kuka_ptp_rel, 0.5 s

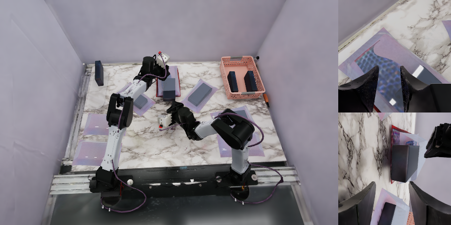R joints 43 113 44 49 7 -76, 391 -11 58, 76 55 -35, 40 3 92, 53. L joints -19 145 118 7 24 9, 625 17 94, 66 -68 -32, -72 -70 -2, 33. Camera -148 45 959, 49 -3 -87, -4 -100 1

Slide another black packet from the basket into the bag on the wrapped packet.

R: PTP_REL {A1 -0.83, A2 1.19, A3 1.88, A4 0.95, A5 -0.84, A6 -1.63}
R: GRIP(52.0)
L: PTP_REL {A1 -0.09, A2 -0.08, A3 -0.17, A4 0.15, A5 -0.35, A6 -0.15}
L: GRIP(34.0)
